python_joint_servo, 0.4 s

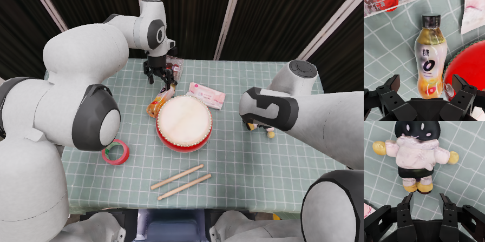R joints 13 -1 -28 -150 -3 149 13, 414 -362 113, -1 -2 -100, -94 -34 2, 42. L joints -15 43 -2 -82 -6 101 -24, 584 42 94, -42 0 -91, -53 -81 24, 85. Camera 116 -46 848, 37 -1 -93, -1 -100 1
right.servo_j([0.235, -0.022, -0.497, -2.625, -0.054, 2.594, 0.226])
right.gripper.move(0.042)
left.servo_j([-0.259, 0.752, -0.043, -1.425, -0.101, 1.765, -0.426])
left.gripper.move(0.085)

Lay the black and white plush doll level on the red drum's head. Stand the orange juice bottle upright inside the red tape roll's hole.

right.servo_j([0.231, 0.023, -0.502, -2.585, 0.010, 2.599, 0.162])
left.servo_j([-0.268, 0.782, -0.045, -1.371, -0.109, 1.744, -0.453])
